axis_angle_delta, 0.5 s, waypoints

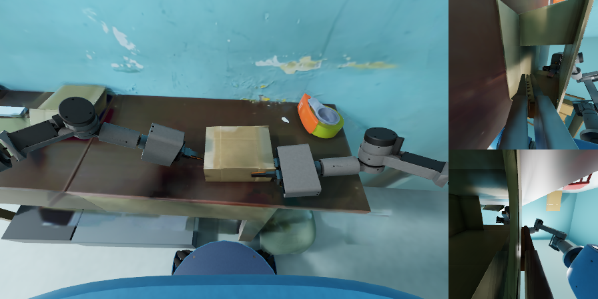R 383 -88 59, 0 98 -17, -100 0 1, 2. L 443 74 51, -1 -88 -47, -1 -47 88, 0. Base. Head 0 57. Camera 148 0 545, 54 0 -84, 0 -100 0

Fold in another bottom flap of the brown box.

right position: 0.0 0.0 0.0; rotation: -0.01 0.31 -0.95 0.1; gripper: 0.0
left position: -2.6 0.3 0.0
head: 0.0 -0.1
